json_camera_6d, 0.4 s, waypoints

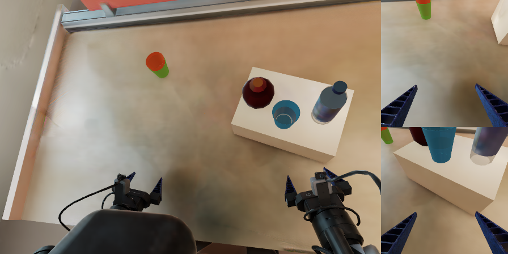R 344 140 793, -3 -60 80, 95 -26 -15, 103. L -151 173 924, 33 -62 71, 94 13 -32, 103. Camera 993, -24 -30 -92
{"right": {"position": [0.344, 0.140, 0.793], "rotation": [-0.295, -0.756, -0.585, 0.955, -0.255, -0.153], "gripper": 0.103}, "left": {"position": [-0.151, 0.173, 0.924], "rotation": [-0.104, -0.774, -0.625, 0.938, 0.132, -0.320], "gripper": 0.103}}

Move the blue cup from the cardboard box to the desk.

{"right": {"position": [0.297, 0.012, 0.755], "rotation": [-0.311, -0.717, -0.624, 0.948, -0.283, -0.147], "gripper": 0.103}, "left": {"position": [-0.151, 0.173, 0.924], "rotation": [-0.104, -0.774, -0.625, 0.938, 0.132, -0.320], "gripper": 0.103}}
